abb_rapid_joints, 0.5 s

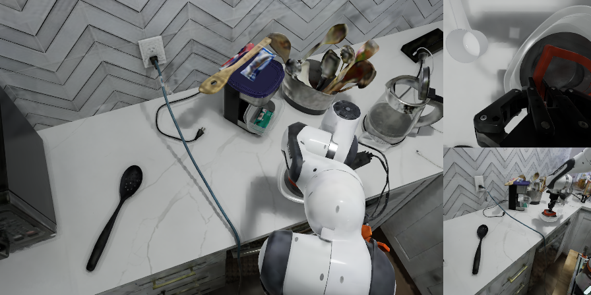R joints -19 7 -24 -123 7 131 -46, 411 -380 53, 0 0 -100, 4 100 0, 13. Camera 68 146 1138, 44 -23 -87, -46 -89 0
MoveAbsJ [-19.4,6.8,-24.2,-122.8,6.9,130.7,-46.3], vmax, fine, tool0;
g_MoveTo 13.1;

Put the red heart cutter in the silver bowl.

MoveAbsJ [-19.4,6.9,-24.2,-122.8,6.8,130.5,-46.3], vmax, fine, tool0;
g_MoveTo 28.1;
